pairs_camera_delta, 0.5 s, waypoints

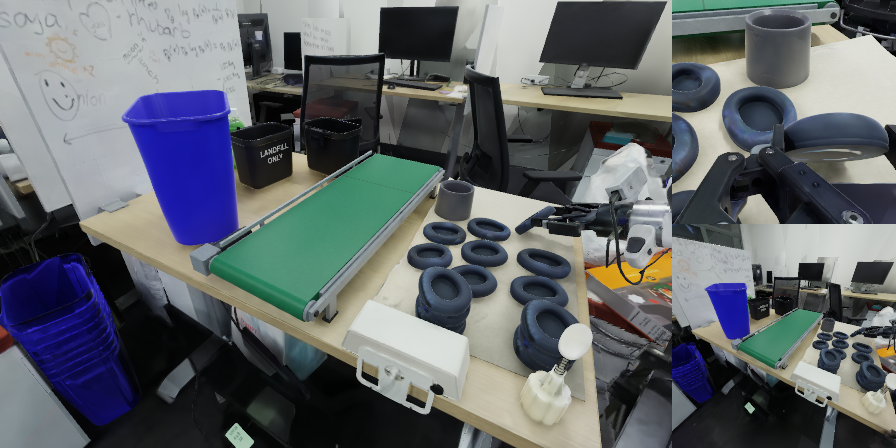R 486 -19 790, -59 -10 80, 77 -36 52, 73. Camera 465, 0 -85 -53

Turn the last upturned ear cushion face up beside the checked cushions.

position x=-2 y=-2 z=-2 rotation rx=+0.6 ry=-1.5 rz=+1.5 grip=-18
